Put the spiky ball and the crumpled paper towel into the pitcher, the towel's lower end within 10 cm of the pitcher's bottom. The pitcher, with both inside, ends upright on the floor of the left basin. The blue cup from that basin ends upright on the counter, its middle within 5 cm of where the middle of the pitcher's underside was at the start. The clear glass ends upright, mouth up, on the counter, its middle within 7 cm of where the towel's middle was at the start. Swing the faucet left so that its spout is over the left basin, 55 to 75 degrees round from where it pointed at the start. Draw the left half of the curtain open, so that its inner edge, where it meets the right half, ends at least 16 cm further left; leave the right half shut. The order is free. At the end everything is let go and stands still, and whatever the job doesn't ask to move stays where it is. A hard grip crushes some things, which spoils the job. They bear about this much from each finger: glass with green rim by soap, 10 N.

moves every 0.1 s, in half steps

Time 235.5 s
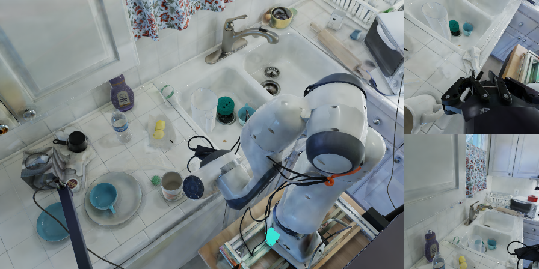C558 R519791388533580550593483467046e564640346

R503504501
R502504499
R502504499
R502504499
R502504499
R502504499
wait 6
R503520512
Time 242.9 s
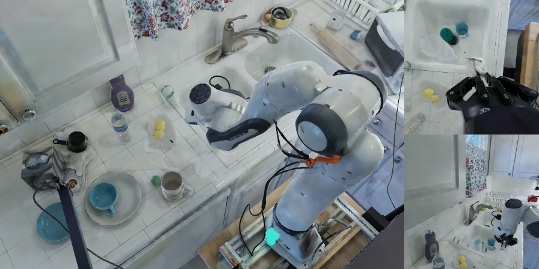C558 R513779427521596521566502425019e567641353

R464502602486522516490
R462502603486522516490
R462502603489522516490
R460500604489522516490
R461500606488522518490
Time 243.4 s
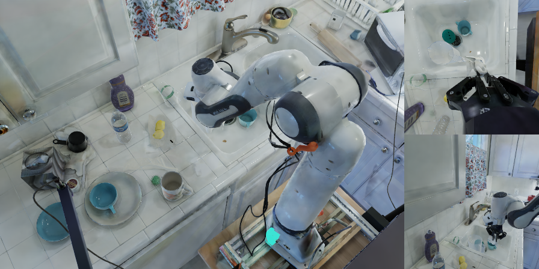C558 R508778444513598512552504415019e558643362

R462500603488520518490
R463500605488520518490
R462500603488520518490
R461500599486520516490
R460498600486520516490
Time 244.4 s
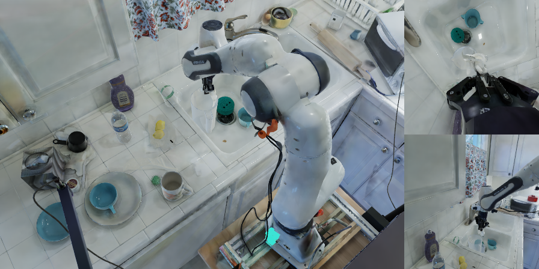C558 R499778478494600502521503402018e544655381

R461550561488510515490
R466570543490502511490
R467568526494498509490
R471576518494496509490
R475582516497496509490
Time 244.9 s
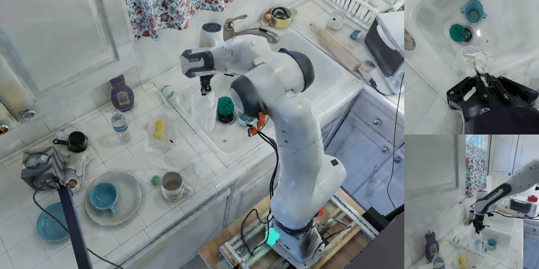C558 R497790483492600498517500401018e539663390

R478570514497496509490
R480576513499496510490
R480582513499498510490
R480570513499498510490
R482576516499498510490
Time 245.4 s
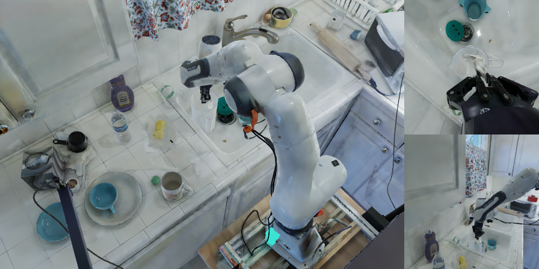C558 R497804484492600498517500402017e536670395

R484582523499496510490
R484566523499496510490
R486566526498498511490
R487560528498498511490
R488554529498498511490
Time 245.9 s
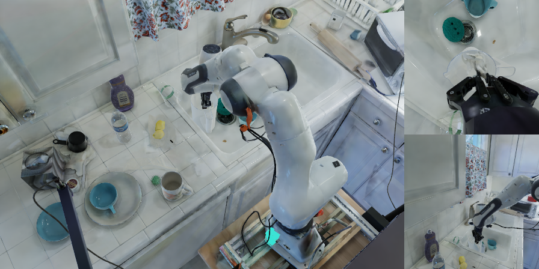C558 R498816485492600498518500402017e534677400

R486544526499498510490
R485538524499498510490
R483532521499498510490
R481528519499498510490
R481526519498498511490
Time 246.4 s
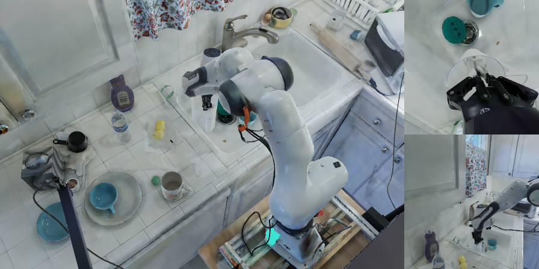C558 R499823488493600498518500402017e533683404

R482524516498498511490
R482522516498498511490
R484522515499500510490
R483520514499500510490
R482514512499500510490
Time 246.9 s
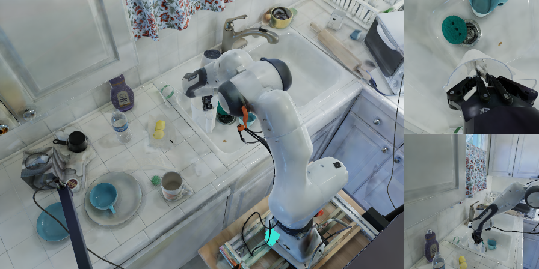C558 R500826489493600498518500402017e533685405

R482510509498498511490
R482506509498498511490
R482504509498500511490
R484502508498500511490
R483502506498500511490
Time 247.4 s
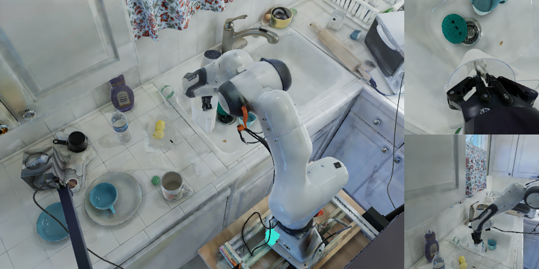C558 R499827490491600498518500402017e533687406

R487502506498498508490
R491502504
R494502502
hold
hold
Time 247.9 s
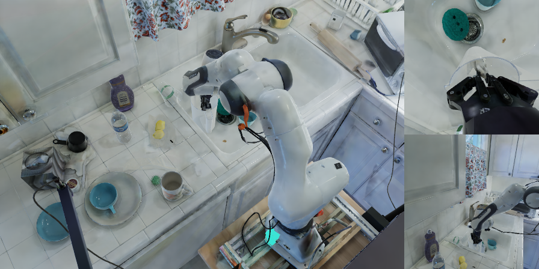C558 R497828491488599498519500402017e534688407

hold
hold
R503498498
R503498498
hold
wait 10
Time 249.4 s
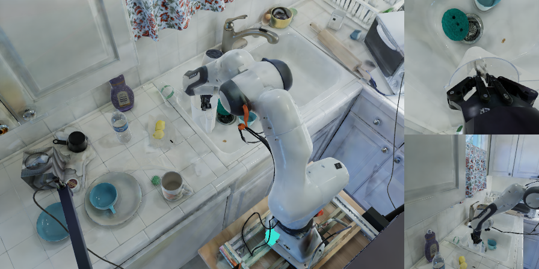C558 R498828491488599497519500402016e534688407

R499498498500500500521
R499498498500500500521
R499498498500500500521
R499498498500500500513
hold
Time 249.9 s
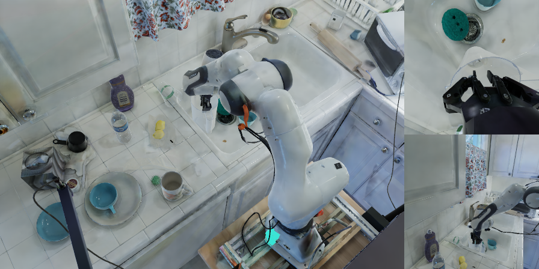C558 R498828491488599497519500402038e534688407

hold
hold
hold
hold
hold
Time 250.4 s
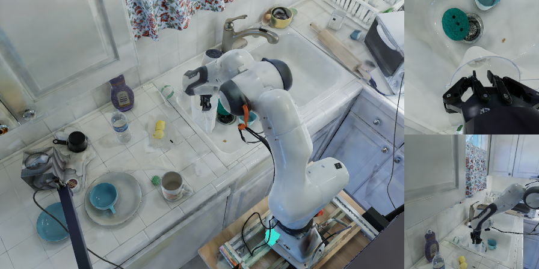C558 R497828491488599497519500402038e534687407

hold
hold
R502472499
R502444499
R501408497
R503380493
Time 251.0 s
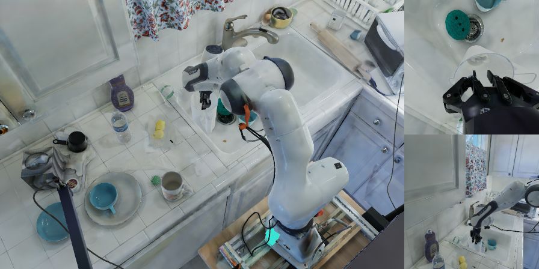C558 R497821492487599497519500402038e535684405

R518376491501506497500
R535382487502512496500
R557420485505528492500
R570454483505540490500
R582484483507550486500
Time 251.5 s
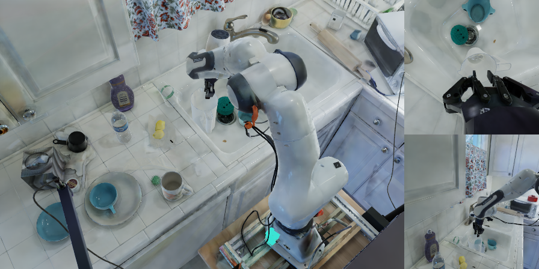C558 R503802492488599500506501400038e538671398

R587502487509554485500
R587510491512554485500
R587508491513556487500
R587506494513556487500
R588502496513556487500
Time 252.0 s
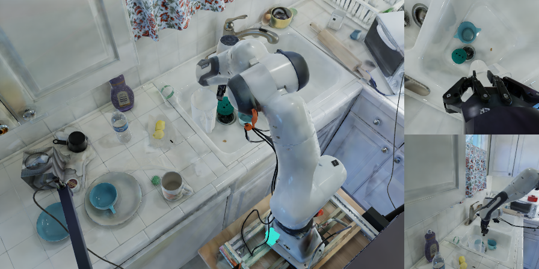C558 R519804490497600506472505404038e538668395

R586502497515556486500
R583502496515556486500
R577508498515554486500
R570512498514554489500
R562520500514554489500
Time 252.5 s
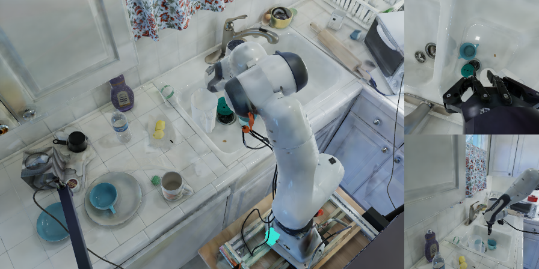C558 R534805489508599511442513420038e536667392

R560530504515554486500
R553554508513540487500
R548578512510526489500
R545592514509516492500
R533604514508510495500
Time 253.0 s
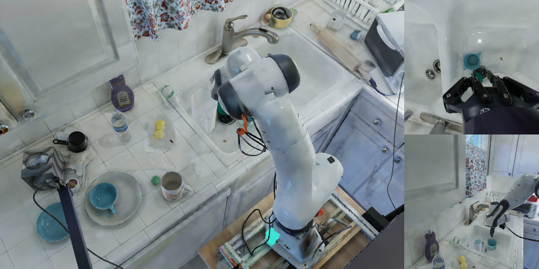C558 R544813488516598512427519434038e532672394

R518608517506506498500
R505602518506504501500
R496590524506502501500
R494568528506502501500
R491558527506500501500
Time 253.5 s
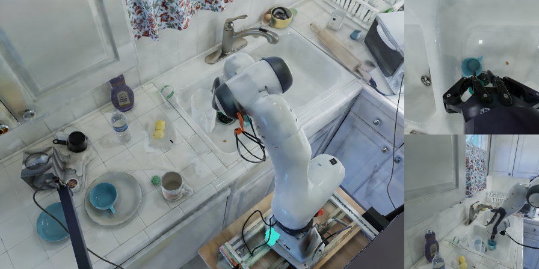C558 R547827487517598511427521435038e531680400

R490552525507500503500
R491548523507502503500
R492546522507502503500
R494544520
R494542520
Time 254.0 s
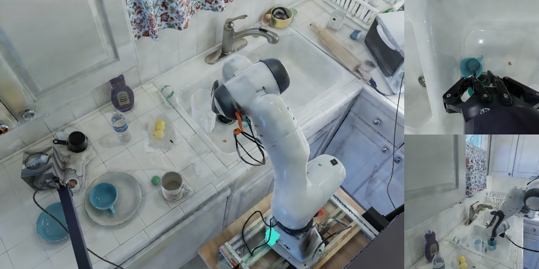C558 R546833487517598512427521435038e530684403

R493540519
R493540519
R493536519
R493530519
R493526519
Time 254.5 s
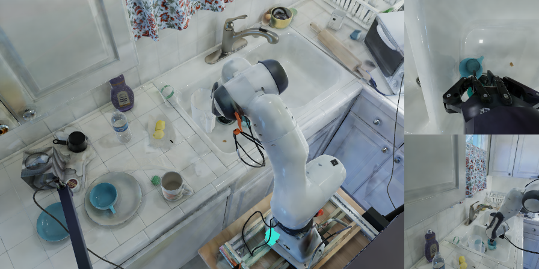C558 R547836488518598512427521435038e530687404

R493522519
R492520517
R494518513
R497514509
R499508506
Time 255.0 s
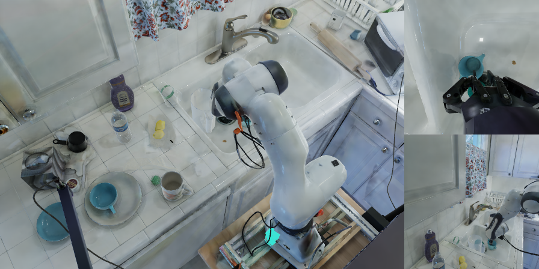C558 R546838490516598514426522436038e531689406

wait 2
R499496498
R499496498
R500496496
R500496496
R500496496
R500496496
R500496496
R500496496
R500496496
R500496496
R500496496
R500496496
R500496496
R501496497
R502498496
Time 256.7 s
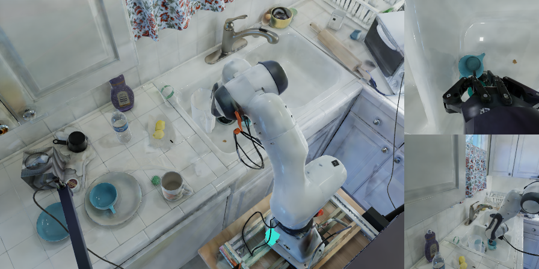C558 R545838490516598515426522436038e531690406

hold
hold
hold
hold
hold
hold
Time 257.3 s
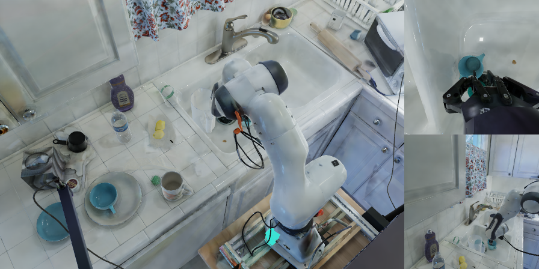C558 R546838490516598514426522437038e531689406

R500518500499500498515
R499536498499500498515
R499552498499500498512
R498564501
R499566506
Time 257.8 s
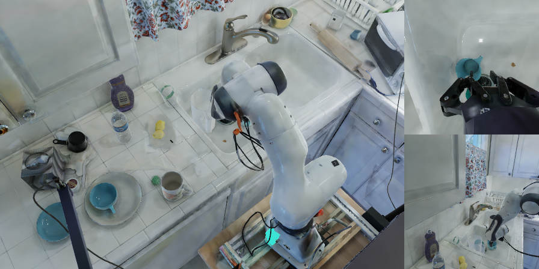C558 R546841487517598513426521436053e530691406

R498558516
R499552520
R498546523
R498544523
R498542523
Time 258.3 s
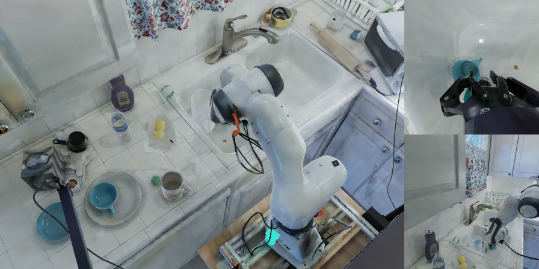C558 R546847487518598512426522436053e530696408

R500542522
R499542520
R499538520
R499532520
R498528518
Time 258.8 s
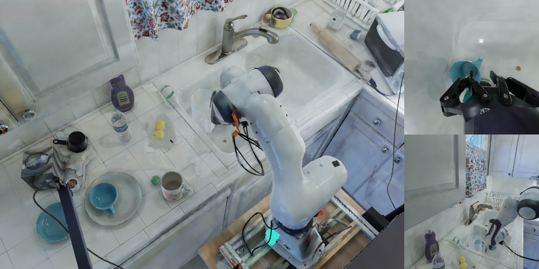C558 R546850487518598513426522436053e530698409

R498524518
R498522518
R498520516
R500516512
R500510507
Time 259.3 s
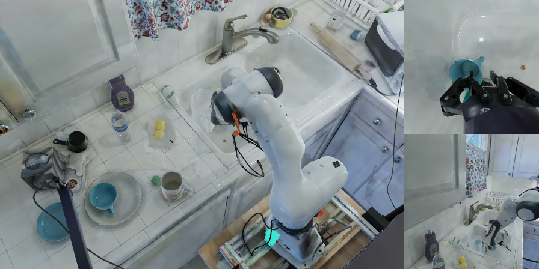C558 R546853489517598514426522436053e530701411

R499504503
hold
R498496497
R498494497
R500494496
R500494496
R500494496
R500494496
R500494496
R500494496
R500494496
R500496496
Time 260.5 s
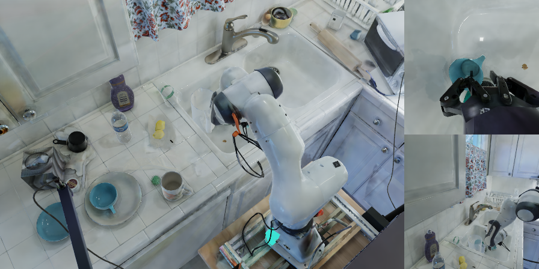C558 R545854490517598514426522437053e530702411

R501496494
R501498494
R501498494
hold
hold
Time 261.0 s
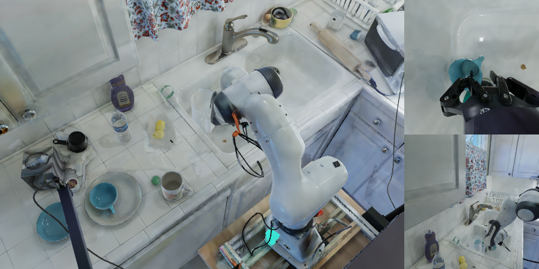C558 R545853489517598514426522436053e530701411

hold
hold
hold
R501500502500500500460
R501500502500500500460
R501500502500500500460
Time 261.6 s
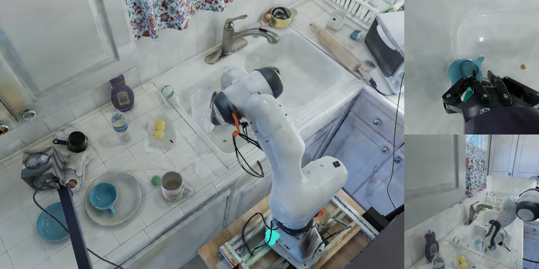C558 R545853489517598514426522436040e530701411

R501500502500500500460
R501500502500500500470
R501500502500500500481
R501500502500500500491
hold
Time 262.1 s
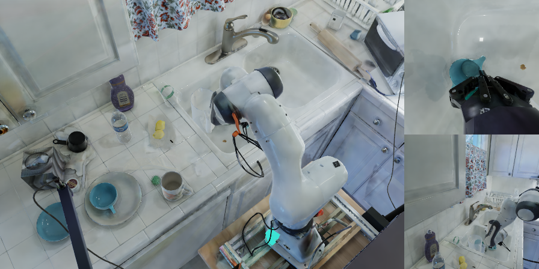C558 R545853489517598514426522437004e530701410

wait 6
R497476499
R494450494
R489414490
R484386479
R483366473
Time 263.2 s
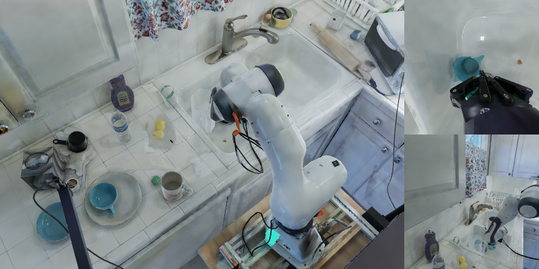C558 R544843491517597516426523437000e530694407

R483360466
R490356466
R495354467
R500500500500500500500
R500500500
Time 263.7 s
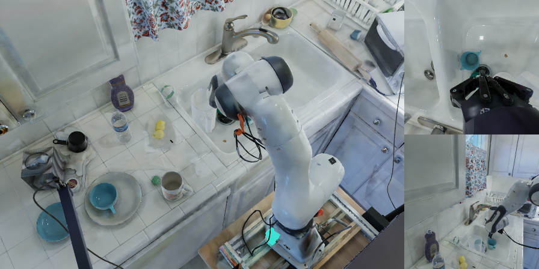C558 R541822490515598516425521437000e530678398

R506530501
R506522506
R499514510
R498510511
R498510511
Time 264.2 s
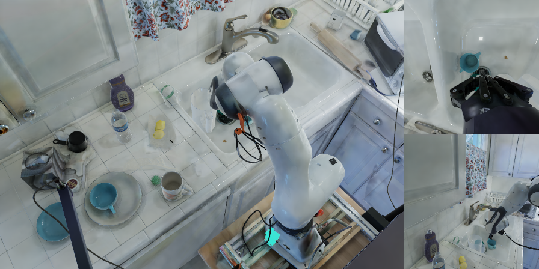C558 R542824489515598515426522437000e531679399

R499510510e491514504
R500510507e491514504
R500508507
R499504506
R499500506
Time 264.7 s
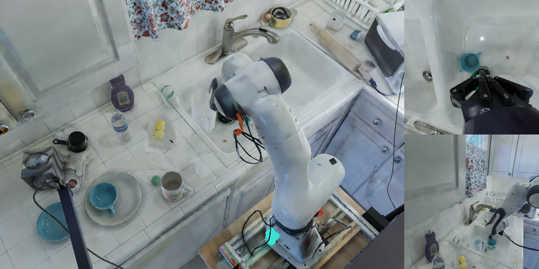C558 R542825490516597516426523436000e530680400

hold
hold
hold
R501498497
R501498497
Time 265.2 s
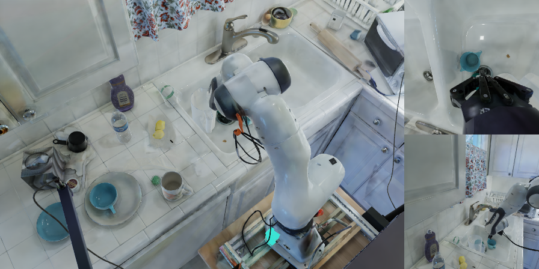C558 R542825491516597516425523438000e530680400

R500498496
R501500494
R501500494
R501500494
R502500496
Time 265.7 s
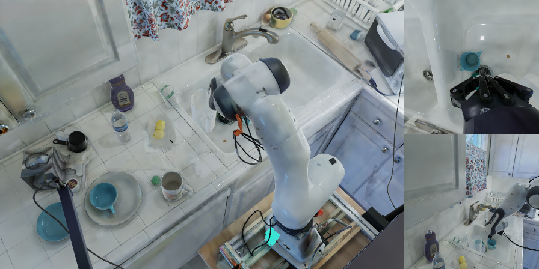C558 R542825491516597516426523437000e529681400

R502500496
R502500496
hold
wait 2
R502516503500508500540
R505534508499516498540
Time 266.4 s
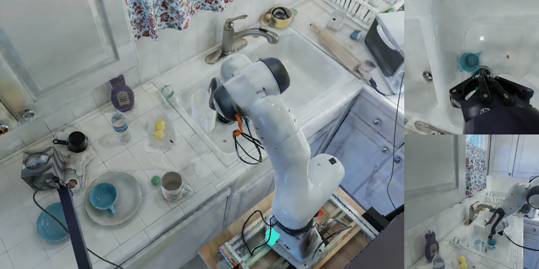C558 R542826490516597515425522438007e529682400

R510562520499528498540
R511584531499536498540
R508576535501530497531
R508584538501528497521
R507586536502526499511
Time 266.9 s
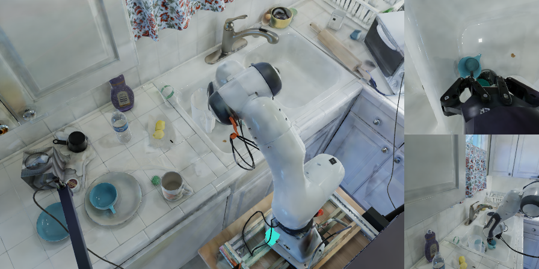C558 R544837491520597511417522450052e526691404

R505568533502522499500
R501566528503516501500
R496562524503510501500
R493560519501508502500
R492552517502506503500
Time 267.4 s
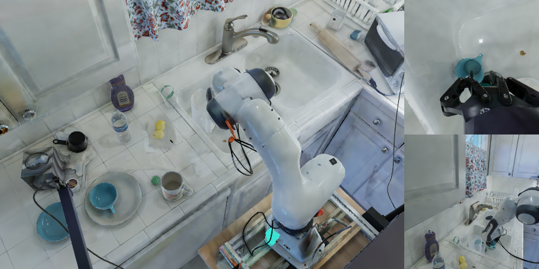C558 R546847493522597510414524455052e525701407

R491548515502506503500
R494540516502506503500
R494536516503506505500
R493534514503506505500
R493532514503504505500
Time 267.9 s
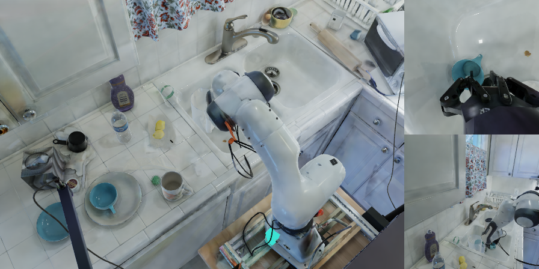C558 R546852493522597509414524455052e525706408

R493532514503504505500
R491530515505504504500
R491524515505504504500
R491520515505504504500
R493516514505504504500
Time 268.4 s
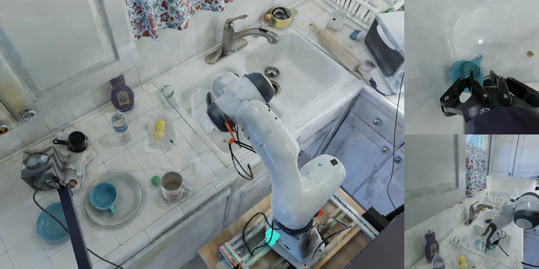C558 R546855493522597508414523454052e525708409

R493512514505506504500
R493512514505506504500
R493512514505506504500
R496510512504504502500
R498508508
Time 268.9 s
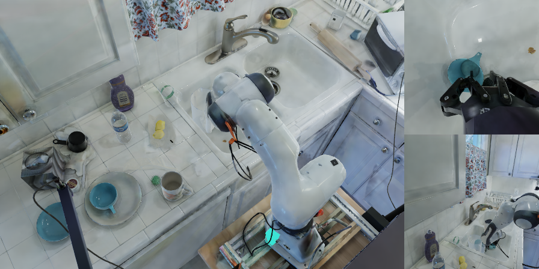C558 R545856494521597510413523456052e526709409

R500504504
hold
hold
hold
hold
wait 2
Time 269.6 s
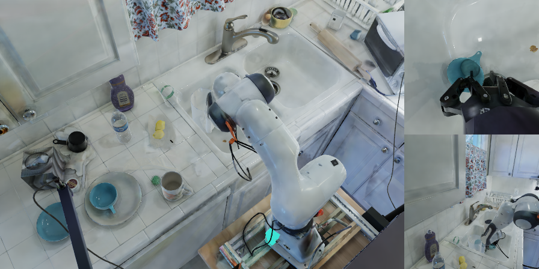C558 R545856495521597510413523457052e526710410

R501498497500500500460
R501498497500500500460
R501498497500500500460
R501498497500500500461
R501498497500500500471
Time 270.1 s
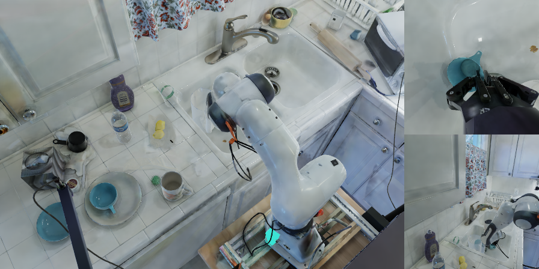C558 R545856495521597510413523457013e526710410

R501498497500500500481
R501498497500500500492
hold
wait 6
R497472495
R493446493
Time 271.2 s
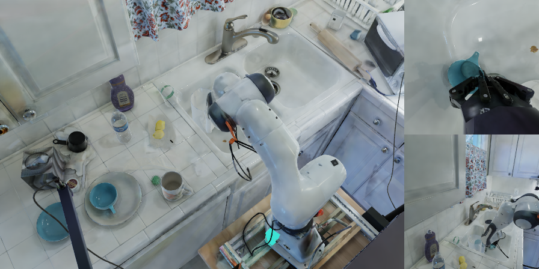C558 R545856495521597510413523457004e526708409

R488408489
R485380484
R485360481
R487352473
R493348471494502499496
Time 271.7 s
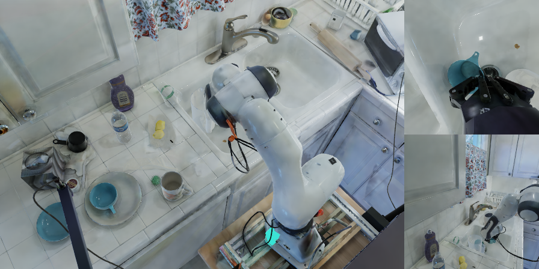C558 R542836496521597513413524457004e525694404

R499346472493502500496
R501346476494502502496
R502346477
R488352467
R472358454
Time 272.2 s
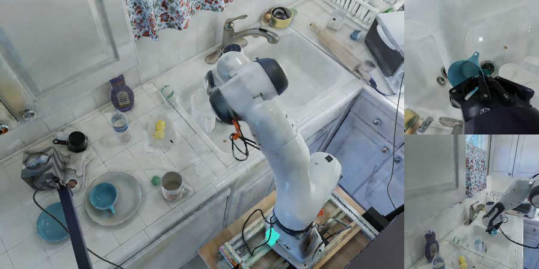C558 R541810494521597512413524456004e527676393

R453390438
R438418426
R437444424
R437466424e505454442
R438476426e505462449
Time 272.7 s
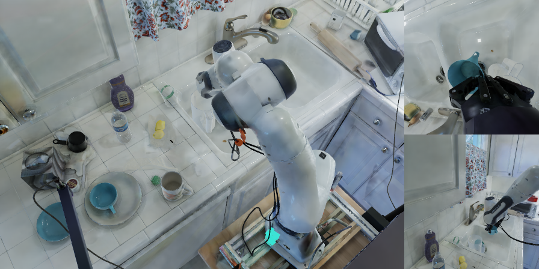C558 R530798482520597511413523456004e527664381

R441482431
R439482432
R436482434
R438482438
R436482439
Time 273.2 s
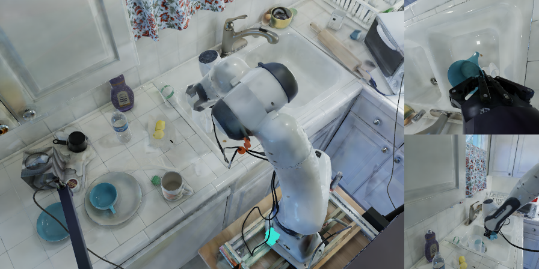C558 R518798468520597510413523456004e527660373

R436482439
R439480442
R436480441
R436480441
R437482443
